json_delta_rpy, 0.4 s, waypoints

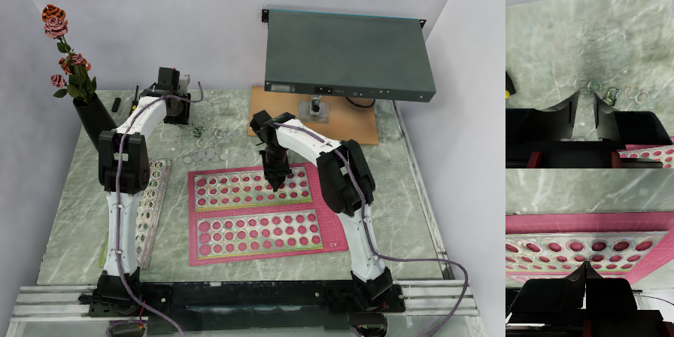R 331 -86 20, -1 -1 -100, 9 -100 1, 0. L 579 224 33, 57 -7 -82, -12 -99 1, 30. Camera -170 6 949, 52 -2 -85, -2 -100 1

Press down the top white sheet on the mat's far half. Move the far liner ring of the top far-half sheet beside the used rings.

{"right": {"position": {"x": -2.0, "y": -1.8, "z": -3.0}, "rotation": {"roll": 0.1, "pitch": 0.3, "yaw": 0.3}}, "left": {"position": {"x": 22.9, "y": 4.5, "z": 9.5}, "rotation": {"roll": 0.0, "pitch": -5.0, "yaw": 0.1}, "grip": 0.26}}
